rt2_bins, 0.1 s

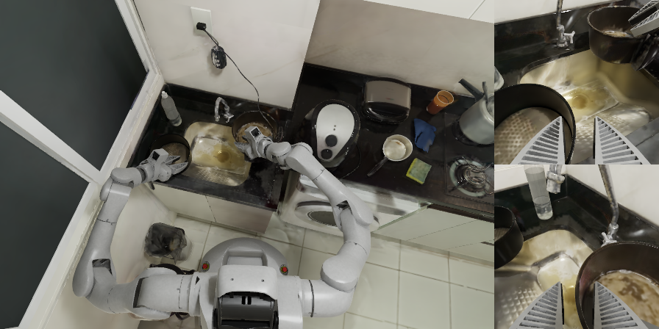R 633 49 123, 51 51 -69, 70 -72 -1, 39. L 525 307 110, 56 -43 -71, -60 -80 1, 39. Camera 16 9 1289, 40 0 -92, 4 -100 1

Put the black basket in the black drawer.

0 128 129 126 128 128 128 170 129 128 126 128 128 128 169
